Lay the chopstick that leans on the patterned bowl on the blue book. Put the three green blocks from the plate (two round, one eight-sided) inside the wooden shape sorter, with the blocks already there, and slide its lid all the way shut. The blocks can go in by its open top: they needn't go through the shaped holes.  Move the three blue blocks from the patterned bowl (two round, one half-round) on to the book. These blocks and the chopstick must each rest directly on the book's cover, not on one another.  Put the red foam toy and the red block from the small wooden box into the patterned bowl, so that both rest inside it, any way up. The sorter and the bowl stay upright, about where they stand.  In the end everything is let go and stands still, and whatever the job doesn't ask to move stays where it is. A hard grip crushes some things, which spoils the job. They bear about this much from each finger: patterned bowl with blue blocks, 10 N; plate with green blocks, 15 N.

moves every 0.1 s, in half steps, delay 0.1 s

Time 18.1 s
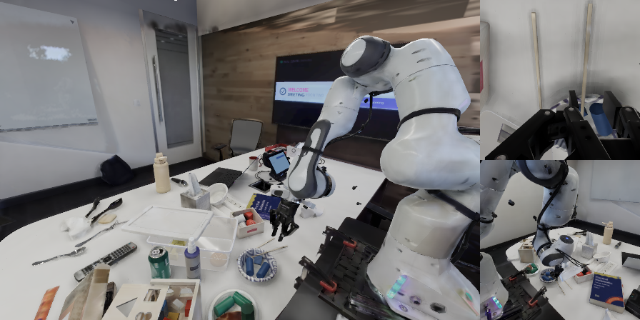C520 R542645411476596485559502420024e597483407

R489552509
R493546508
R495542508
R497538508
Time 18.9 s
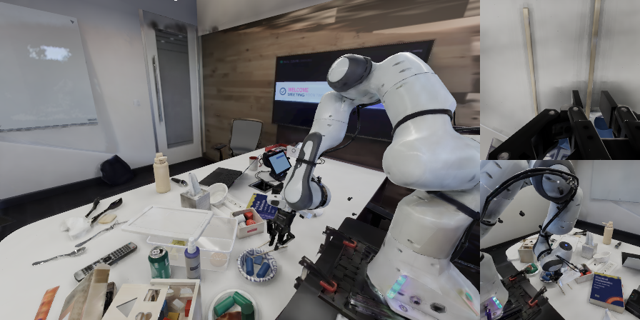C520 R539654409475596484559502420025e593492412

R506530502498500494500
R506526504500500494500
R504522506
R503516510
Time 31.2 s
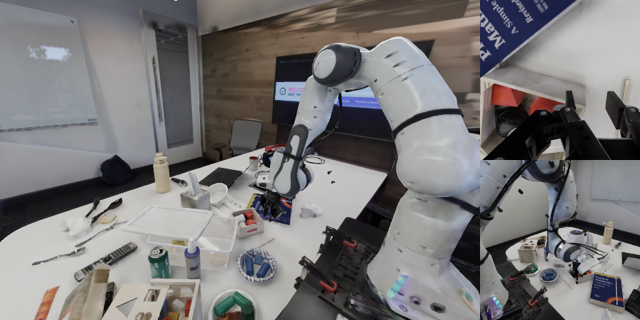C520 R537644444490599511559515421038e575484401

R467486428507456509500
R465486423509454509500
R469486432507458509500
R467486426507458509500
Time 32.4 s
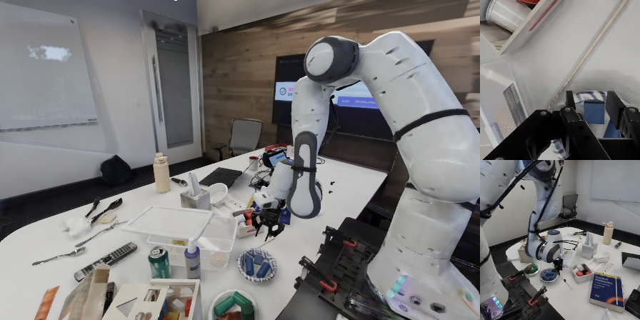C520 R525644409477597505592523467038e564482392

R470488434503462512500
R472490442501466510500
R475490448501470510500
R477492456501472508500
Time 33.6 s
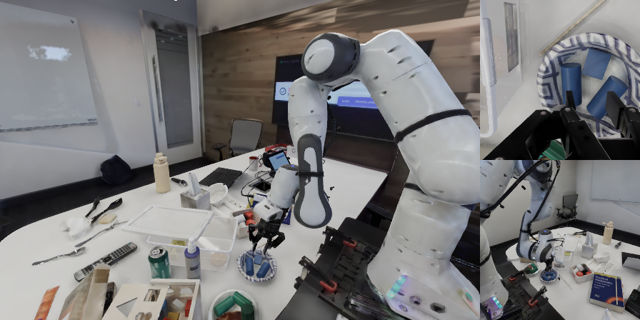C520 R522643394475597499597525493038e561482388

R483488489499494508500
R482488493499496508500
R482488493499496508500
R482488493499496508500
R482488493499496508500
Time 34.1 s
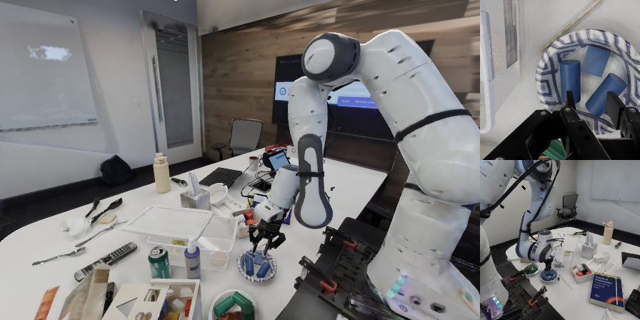C520 R522643393474597498597525494038e561482388

R486490495500496506500
R492494497
R496496500
hold
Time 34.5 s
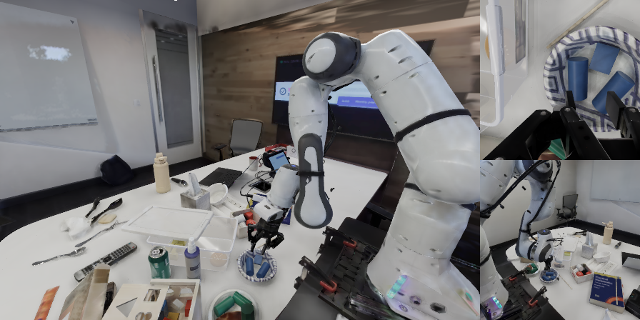C520 R520642392472596498596528495038e561482389

hold
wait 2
R488518501500498504500
R476534504502496506500
R468558500501494508500
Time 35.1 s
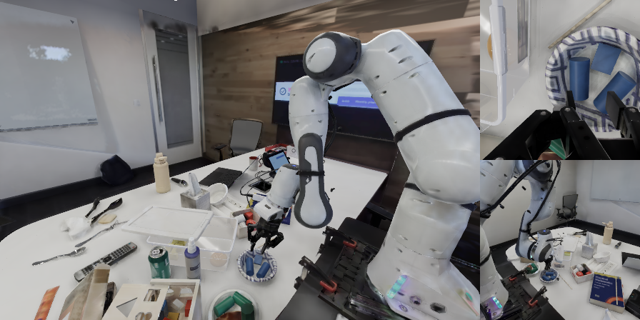C520 R520642392470596498595529496038e561484390

R466578498500494506500
R468588496500494504500
R476576498
R478568503e470572526
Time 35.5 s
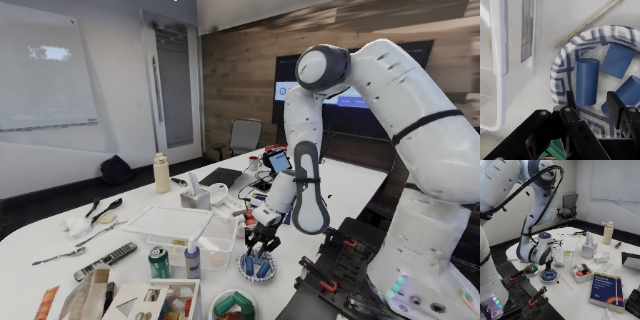C520 R517648391468595496595532499038e558489392

R482560505e476562522
R482556505
R484550505
R488548503
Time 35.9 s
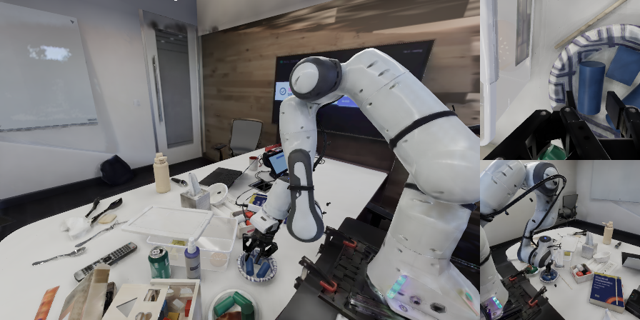C520 R515653391468595496595532500038e556494394

R492546501498502500500
R496544500
R496544500498502498500
R498540500
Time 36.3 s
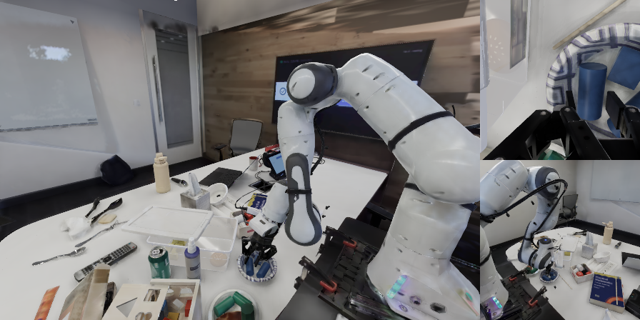C520 R515656390468595496595532500038e555498395

R496534502
R496530502
R494526504
R496524504
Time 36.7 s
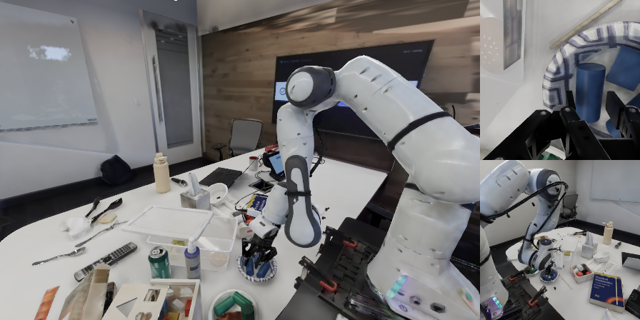C520 R515657390468595495595532500038e554500395

R496524504
R496522502
R498518500
R498510500
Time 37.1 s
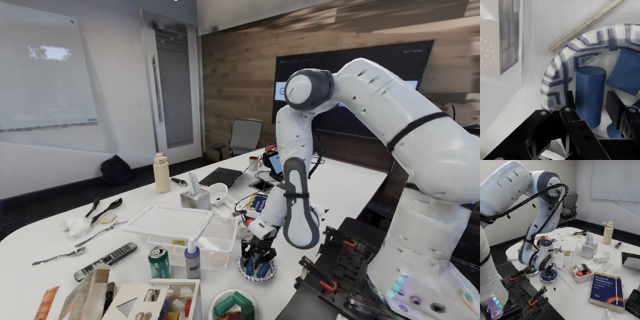C520 R515660390469595495595531499038e554501396

hold
hold
R498496502
hold
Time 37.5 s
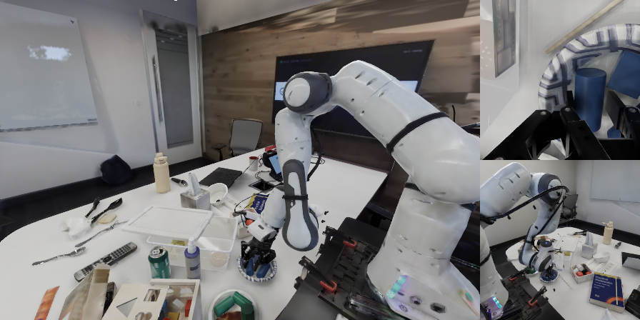C520 R514661390469595495595531499038e553503396

hold
hold
hold
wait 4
R502498500500500498462
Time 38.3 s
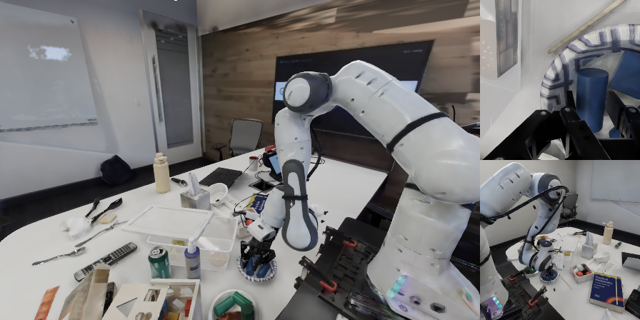C520 R514661390469595495595531499038e553503396

R502498500500500498462
R502498500500500498467
R502498500500500500472
R502498500500500500472
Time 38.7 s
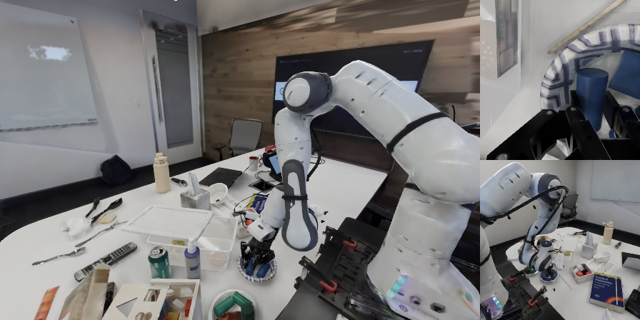C520 R514661390469595496595531499028e553502396

R502498500500500500472
R502498500
R504498500
R504498500
R504498500
R512478497498500498490
R522460493498500496490
R526428504499502492490
R525402516497506490490
R525406544497508488490
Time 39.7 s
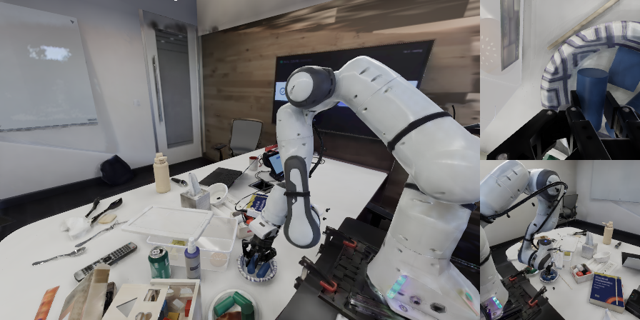C520 R516656391470595496595530499028e555498395

R526418564497510488490
R527436578495512488490
R522458560495510492490
R518472561495510492490
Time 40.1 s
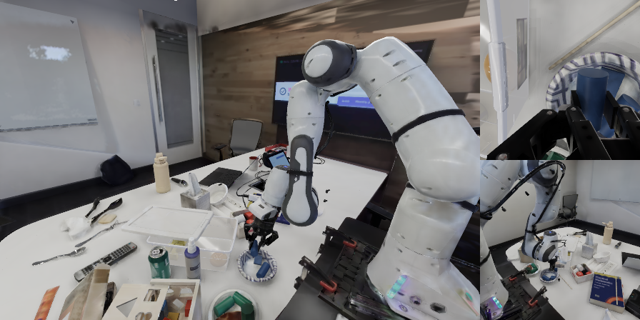C520 R519645402475597498597524494028e566484394

R514482567495508492490
R509486579495508492490
R503488570494508494490
R505490578496508494490
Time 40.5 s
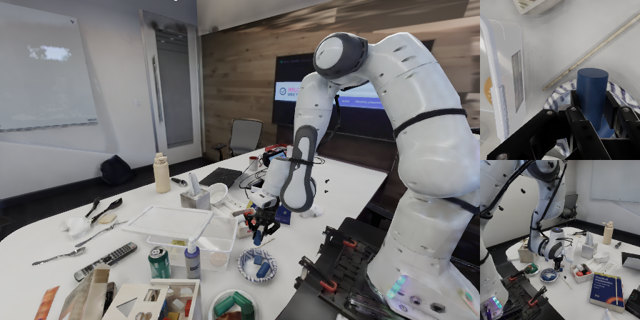C520 R522642410479598498597521489028e573481397

R504492582496506494490
R506494591497506492490
R503496576496504494490
R504496582498504494490
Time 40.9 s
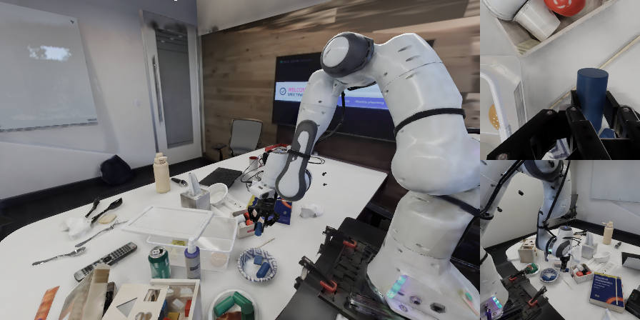C520 R525640424483598498597517483028e581481400

R506498585496504494490
R506500595496504494490
R503504578496504496490
R502508582496504496490
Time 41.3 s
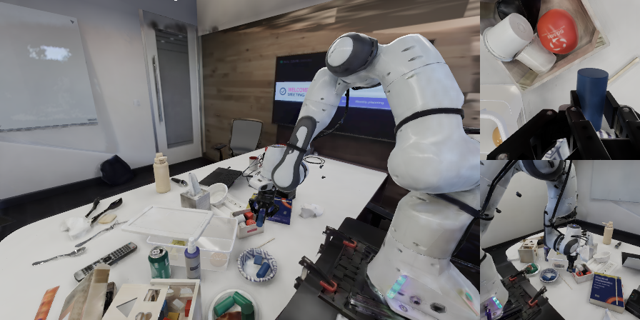C520 R527639434486599498597514481028e585481402

R500512584494506496490
R500514594494508494490
R497516580494506496490
R496516582494506498490
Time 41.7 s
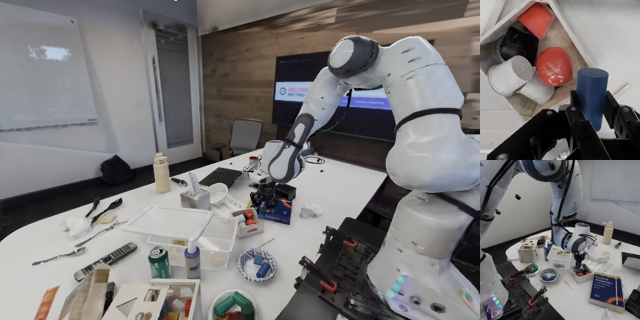C520 R529637446490599499597510478028e587482404

R498518586492508497490
R502518596492508495490
R500518582492508497490
R500518586492508497490
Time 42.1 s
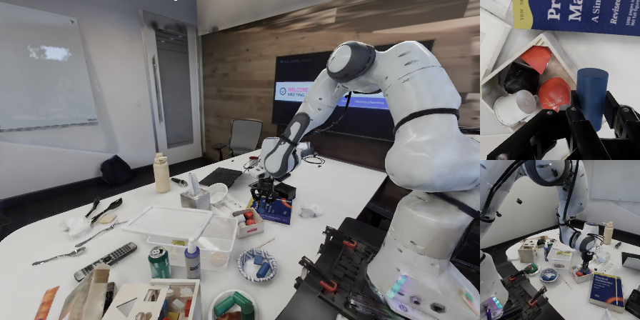C520 R531637457493600498596506474028e588485407

R502520588492508497490
R503520598492508495490
R500520584492508497490
R502526586492508497490
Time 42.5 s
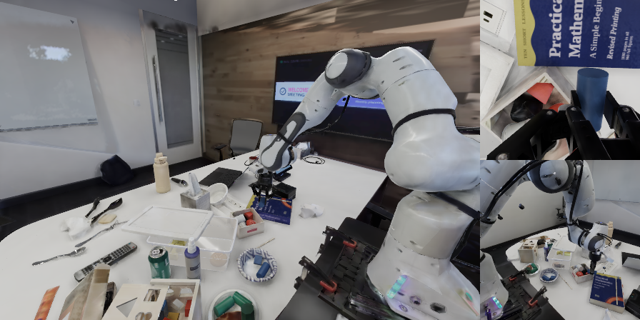C520 R533637468496600497595503470028e589489410

R506532589492508495490
R508534591492508495490
R507534581494508496490
R500544564496506498490
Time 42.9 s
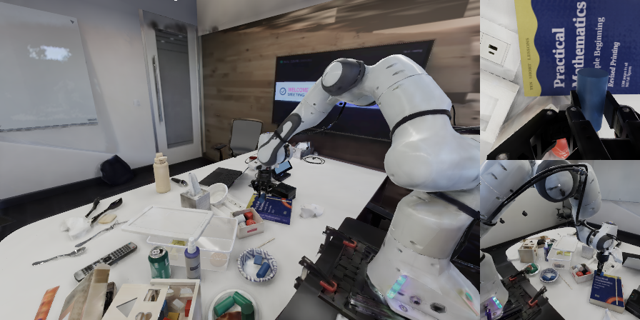C520 R534638481499600496594500466028e589495413

R493552546500504500490
R490554535
R490552529
R492544530502502502490
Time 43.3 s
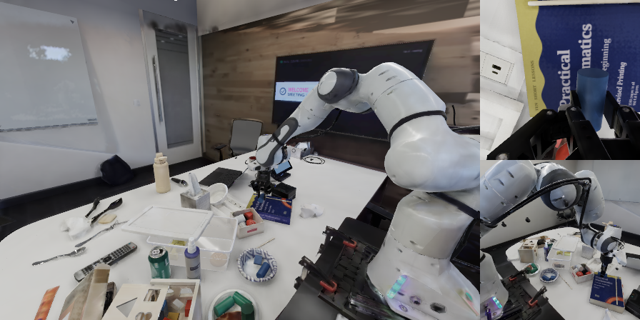C520 R534642484499600496594500465028e588500415

R496540524
R501538520
R503538516500502500490
R503538514
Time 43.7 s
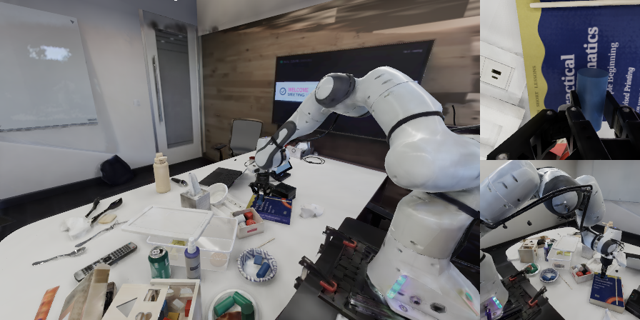C520 R533645485499600495594500465028e587503416

R501534514
R499530516
R499524518
R501520518
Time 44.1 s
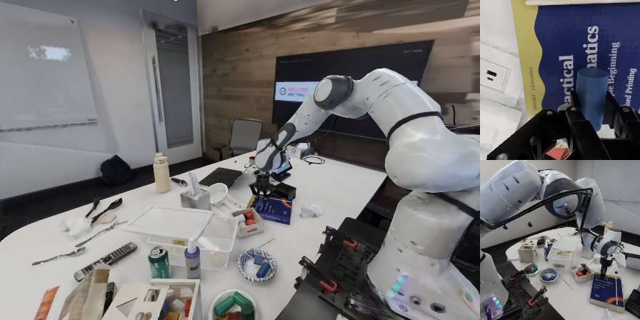C520 R533647484499600495594499465028e586505417

R501520518
R501520516
R501518514
R499514510
